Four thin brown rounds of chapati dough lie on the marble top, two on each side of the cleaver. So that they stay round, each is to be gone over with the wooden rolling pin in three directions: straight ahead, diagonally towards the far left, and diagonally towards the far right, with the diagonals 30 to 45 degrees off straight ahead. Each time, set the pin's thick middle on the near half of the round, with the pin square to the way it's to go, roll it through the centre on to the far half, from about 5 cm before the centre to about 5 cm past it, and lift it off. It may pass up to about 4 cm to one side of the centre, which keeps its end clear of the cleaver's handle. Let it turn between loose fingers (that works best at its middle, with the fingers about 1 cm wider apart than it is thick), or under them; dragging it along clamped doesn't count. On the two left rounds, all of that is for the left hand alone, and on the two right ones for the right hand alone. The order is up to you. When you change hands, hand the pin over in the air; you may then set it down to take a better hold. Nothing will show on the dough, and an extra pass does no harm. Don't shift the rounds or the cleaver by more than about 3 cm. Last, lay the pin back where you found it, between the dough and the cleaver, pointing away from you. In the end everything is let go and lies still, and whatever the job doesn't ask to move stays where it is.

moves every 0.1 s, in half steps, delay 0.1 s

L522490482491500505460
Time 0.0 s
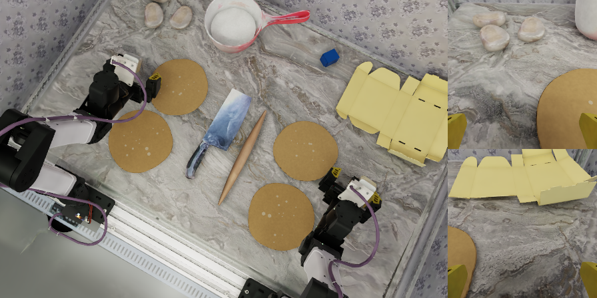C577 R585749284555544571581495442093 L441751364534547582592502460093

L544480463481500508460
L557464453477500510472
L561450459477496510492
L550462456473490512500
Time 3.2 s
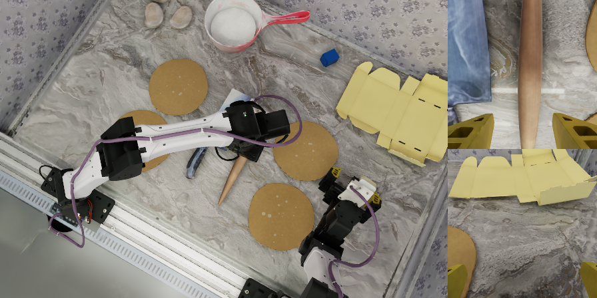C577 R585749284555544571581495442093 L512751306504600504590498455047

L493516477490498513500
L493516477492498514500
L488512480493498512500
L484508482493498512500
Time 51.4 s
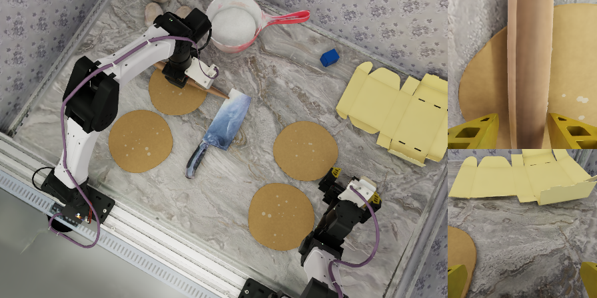C577 R585749284555544571581495442093 L470762362500600501455501411039

L504506518
L503506515
L503506515
L503506515
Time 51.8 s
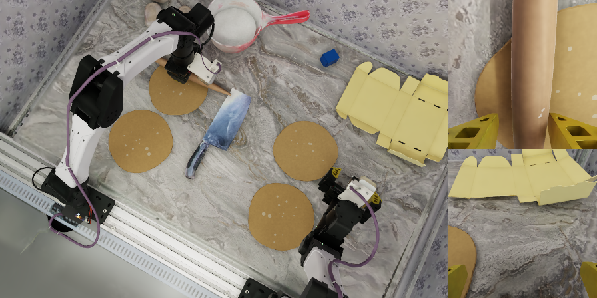C577 R585749284555544571581495442093 L471762365499600501454500411039

L503506515
L500508510
L498508506
L496508502
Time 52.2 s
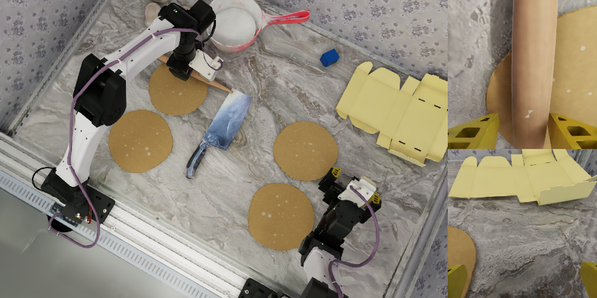C577 R585749284555544571581495442093 L472762367500600501454500411039

L497508500
L497508500
L497508500
L499506502
L499506502
hold
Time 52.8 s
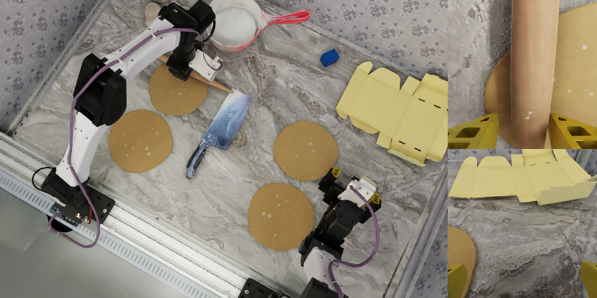C577 R585749284555544571581495442093 L472763367499600500455500411039

hold
hold
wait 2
L502498501500500500481
L500498500500500500481
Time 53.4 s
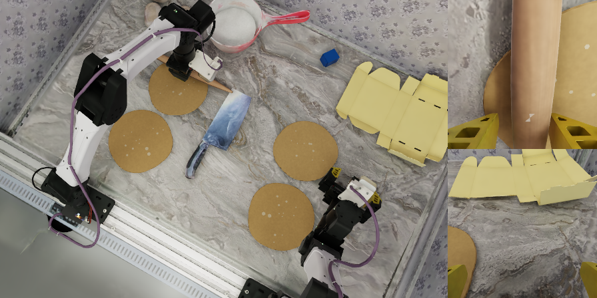C577 R585749284555544571581495442093 L471763367499600500455499411031

L502498501501500498490
L500502500500500500494
L500502500500500500494
L500502500500500500494
